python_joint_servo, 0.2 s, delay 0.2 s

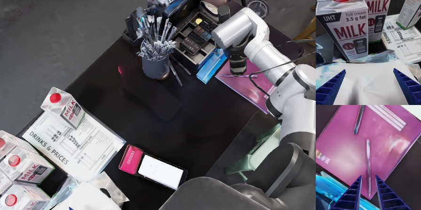R joints -24 -57 7 -59 -46 88 35, 263 -578 49, -25 -22 -94, -67 74 0, 31. L joints 25 11 -6 -133 14 47 94, 343 214 112, 79 -14 -59, -15 -99 3, 103. Camera 156 -31 1038, 22 -23 -95, -73 -69 0
right.servo_j([-0.427, -0.997, 0.130, -1.025, -0.796, 1.543, 0.607])
right.gripper.move(0.031)
left.servo_j([0.428, 0.192, -0.100, -2.313, 0.242, 0.815, 1.648])
left.gripper.move(0.103)

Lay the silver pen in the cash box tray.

right.servo_j([-0.449, -0.958, 0.147, -0.925, -0.764, 1.475, 0.589])
right.gripper.move(0.030)
